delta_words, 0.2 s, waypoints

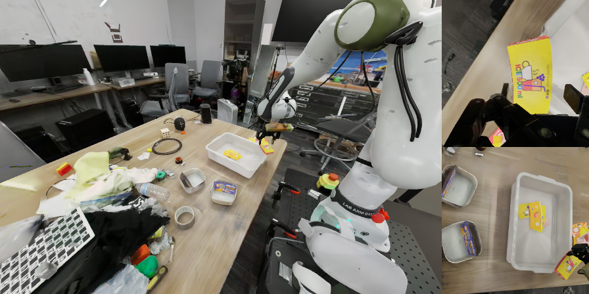R 307 524 769, 0 100 0, -100 0 -6, 74. Camera 657, 2 59 81, 100 -3 0

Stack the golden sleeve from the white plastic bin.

R left 43 up 16 away 2 cw 21 close 1
